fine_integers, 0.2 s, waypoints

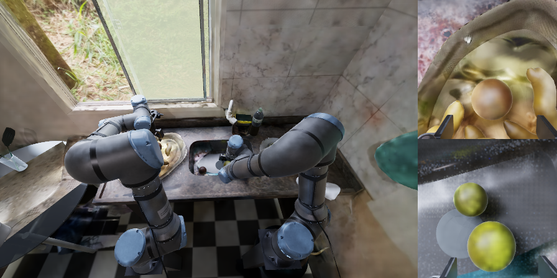R 497 -139 79, 17 0 -99, -26 -97 -4, 88. L 597 350 236, 0 0 -100, -26 -97 0, 88. Camera -100 15 1060, 64 -2 -77, -3 -100 -1
49698,-13892,7872,-30826,4058,-2660,8760,59673,34971,23639,-31152,4064,14,8760

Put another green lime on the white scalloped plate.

50215,-13393,5542,-30835,4057,-2656,8760,59710,34980,23701,-31138,4136,-67,8760
